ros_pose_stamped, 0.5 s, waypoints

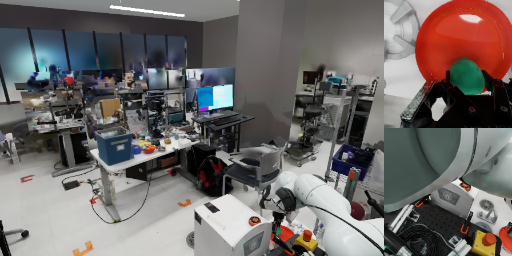R 555 -406 -315, 0 0 -100, -27 96 0, 62. Camera -160 690 781, 81 -50 -31, -53 -85 0
pose: {position: {x: 0.5549, y: -0.4062, z: -0.3153}, orientation: {x: -0.134, y: 0.991, z: 0.001, w: 0.001}}
gripper: {position: 0.0617}

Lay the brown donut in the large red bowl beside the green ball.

pose: {position: {x: 0.5199, y: -0.3432, z: -0.1360}, orientation: {x: -0.109, y: 0.994, z: 0.001, w: 0.001}}
gripper: {position: 0.0884}
